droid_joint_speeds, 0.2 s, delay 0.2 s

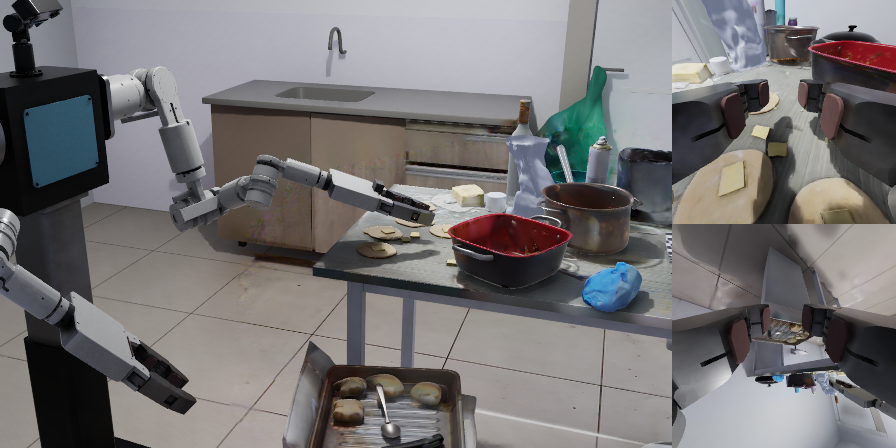R joints 119 -84 80 111 36 -99 -17, 554 -258 -63, 44 51 -74, -70 71 8, 59. L joints -105 -87 121 -103 49 75 -57, 792 546 78, 82 45 -34, 47 -88 -3, 55. Torso joints 342. Base. Head 20 57. Camera 1317 -1268 734, -38 86 -34, 92 40 0

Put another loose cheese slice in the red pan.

[0.00, 0.00, 0.00, 0.00, 0.00, 0.00, 0.00, 0.44, 0.18, 0.08, -0.03, -0.04, 0.12, -0.15, -0.13, 0.42, 0.000, 0.000, 0.000, 0.03, 0.00, 0.00]
